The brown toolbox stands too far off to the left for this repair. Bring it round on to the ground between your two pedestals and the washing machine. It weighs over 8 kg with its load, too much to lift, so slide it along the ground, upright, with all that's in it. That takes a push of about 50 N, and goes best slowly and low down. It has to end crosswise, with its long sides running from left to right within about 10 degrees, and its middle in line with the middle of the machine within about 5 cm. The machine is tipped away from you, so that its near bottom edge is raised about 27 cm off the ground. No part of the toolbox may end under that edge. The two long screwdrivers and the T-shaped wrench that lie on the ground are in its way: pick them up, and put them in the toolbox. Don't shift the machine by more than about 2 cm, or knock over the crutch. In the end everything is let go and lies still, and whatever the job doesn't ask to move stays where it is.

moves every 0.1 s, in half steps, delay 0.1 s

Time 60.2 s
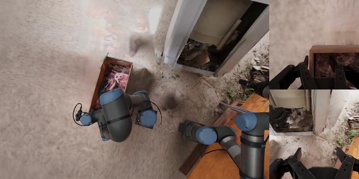C580 R669701296515588546596498472087 L403817245480598505524500597055

L479494523500506500500
L481488524
L477484529501506502500
L500500500500500500500
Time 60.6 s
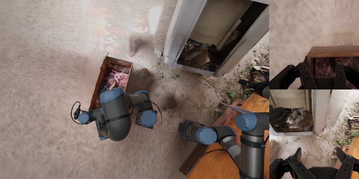C580 R669701296515588546596498472087 L401816246481598505526500597055

L500500500
L522512481
L518510488
hold
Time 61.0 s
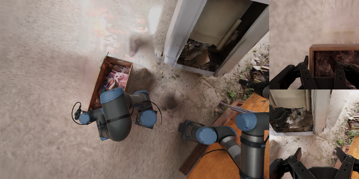C580 R669701296515588546596498472087 L402816246481598505526500597055

hold
L490502508
L481504516501502502500
L476500520
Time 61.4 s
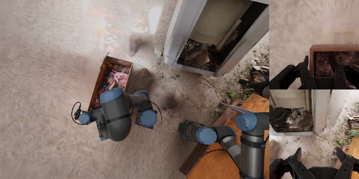C580 R669701296515588546596498472087 L402816246481598505526500597055

L480494521501504502500
L482486522500504500500
L480484528502506501500
L500500500500500500500
